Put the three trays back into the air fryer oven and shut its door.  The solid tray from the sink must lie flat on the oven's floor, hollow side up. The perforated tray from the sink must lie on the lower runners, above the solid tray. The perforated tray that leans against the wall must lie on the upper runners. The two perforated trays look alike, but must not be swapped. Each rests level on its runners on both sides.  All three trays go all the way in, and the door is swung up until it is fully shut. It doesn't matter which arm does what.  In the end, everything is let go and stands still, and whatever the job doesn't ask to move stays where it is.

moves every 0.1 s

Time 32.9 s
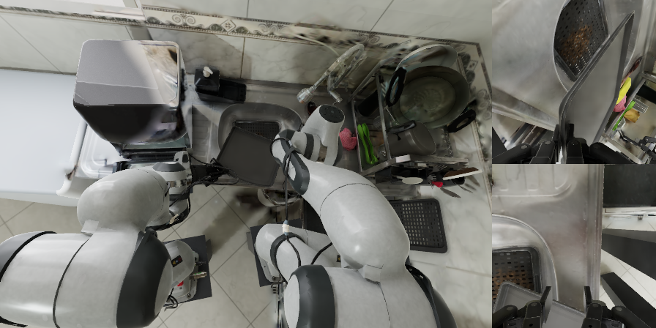C574 R568722315500599488495488401040e549589225 L499731308579557524534427560010e455590237

R502496498 L433473439513507492490
R500498498 L434476443513504491490
R492507508501499500500 L434478447513501491490
R483515519 L434480450512498492490
R472529533502498500500 L433481454512494493490
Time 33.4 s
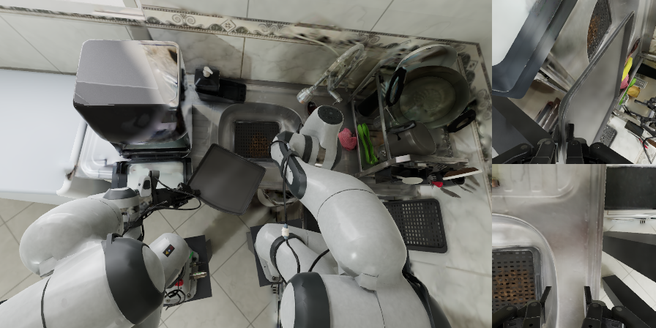C574 R568721315501599490497490401040e548590223 L474729286583551521535422552010e454588229

R462542545 L432482457512490494490
R455556551501499502500 L430482461511486495490
R452566554499500504500 L428483465511483495490
R455574553498501504500 L424485474510479496490
R459580551498502504500 L420487480509476497490
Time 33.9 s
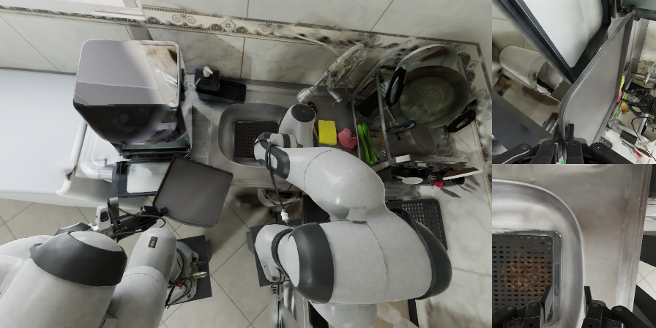C574 R555736330503600496502496400040e551589246 L442727268576550540526419553010e446588226

R466584542498502503500 L422492489507474497490
R473587534498501502500 L424496495505474498490
R480578524497501502500 L440500502504479497490
R487569517498502502500 L453504508503483497490
R493549512498502501500 L473501512504488497490
